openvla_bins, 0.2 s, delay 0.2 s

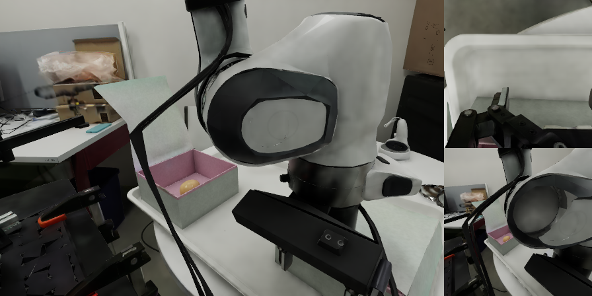R 133 198 352, 6 92 39, -70 -24 67, 82. Camera 390, -6 -92 -39

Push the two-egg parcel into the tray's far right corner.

128 128 128 128 128 128 254
